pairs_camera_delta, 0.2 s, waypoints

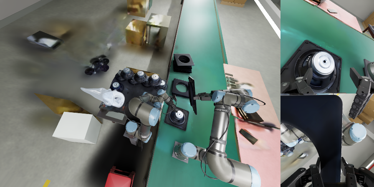R 407 28 814, -94 10 33, -30 24 -92, 48. L 418 186 1251, 68 65 35, -8 54 -84, 87. Camera 1304, 1 -55 -84

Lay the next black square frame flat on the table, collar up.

R: position x=+0 y=+0 z=+0 grip=-39 | L: position x=+9 y=-41 z=-63 rotation rx=-18.4 ry=-3.5 rz=-11.4 grip=+1
